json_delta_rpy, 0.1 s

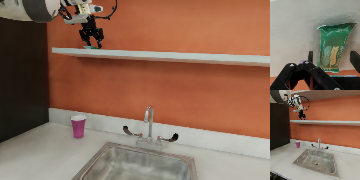R 758 108 532, 41 -8 -91, 18 98 -1, 68. Camera -87 -350 458, 96 24 -17, 25 -97 5

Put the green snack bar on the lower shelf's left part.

{"arm": {"position": {"x": -9.4, "y": 2.0, "z": 13.4}, "rotation": {"roll": 0.0, "pitch": 0.1, "yaw": 0.0}, "grip": 1.00}}
